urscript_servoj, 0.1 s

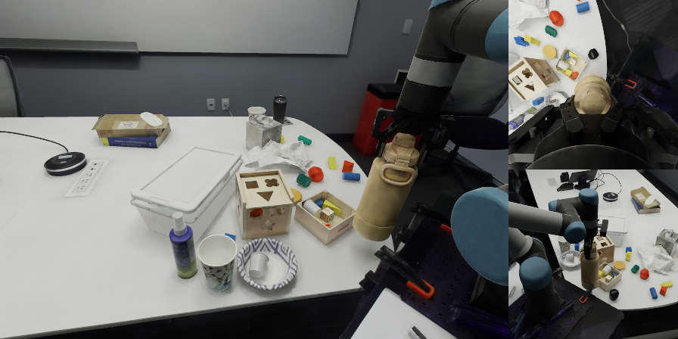R joints -218 -118 143 -115 -90 28, 283 -51 314, -1 0 -100, -91 -41 1, 69. Camera 173 519 590, 57 -61 -56, -71 -70 4
servoj([-3.8030, -2.0616, 2.4963, -2.0011, -1.5736, 0.4830])
rq_move(49)

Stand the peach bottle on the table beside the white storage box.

servoj([-3.6007, -2.0453, 2.2402, -1.7684, -1.5739, 0.6836])
rq_move(168)
